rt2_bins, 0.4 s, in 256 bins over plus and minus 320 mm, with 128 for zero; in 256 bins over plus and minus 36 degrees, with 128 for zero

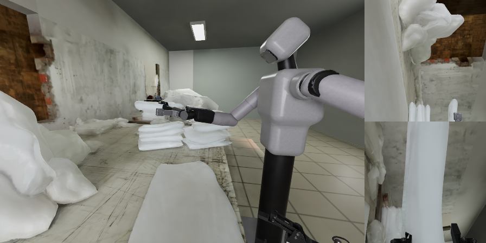R 702 -222 315, 85 -51 13, -15 -1 99, 46. L 219 482 110, 91 -42 0, 0 0 100, 70. Camera 350 794 426, 18 -96 -20, -98 -18 0

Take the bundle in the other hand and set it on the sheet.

0 110 160 146 118 119 184 138 128 128 128 128 128 128 0
